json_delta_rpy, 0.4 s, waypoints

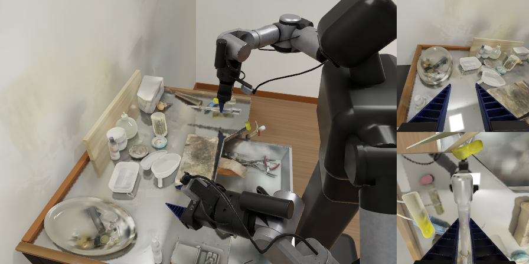R 390 -255 61, -1 -1 -100, 0 100 -1, 19. L 440 279 176, 89 -31 -33, -24 -94 22, 49. Camera 293 670 777, 15 -72 -68, -98 -22 1

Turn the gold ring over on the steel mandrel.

{"right": {"position": {"x": 3.4, "y": 127.5, "z": 42.4}, "rotation": {"roll": 0.8, "pitch": -3.1, "yaw": 24.1}, "grip": 0.00}, "left": {"position": {"x": 1.7, "y": -98.7, "z": -16.7}, "rotation": {"roll": -23.0, "pitch": 14.4, "yaw": -3.9}, "grip": 0.44}}
